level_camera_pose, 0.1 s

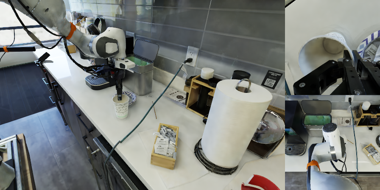R -119 444 675, 1 99 -16, -19 16 97, 11. Camera 539, 1 53 85, 100 -1 0
R470611419501599484481516597011

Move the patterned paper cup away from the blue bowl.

R471612419503599486481514597007
